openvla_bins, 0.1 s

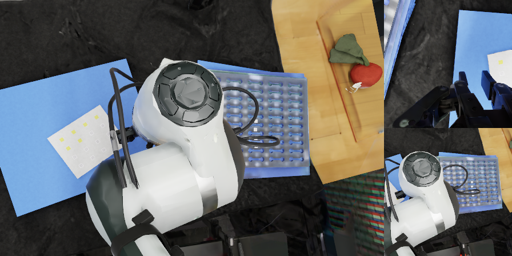R -96 2 610, -28 8 96, -87 40 -29, 21. Camera 720, 26 -8 -96

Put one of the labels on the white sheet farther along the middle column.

110 129 125 130 128 122 64
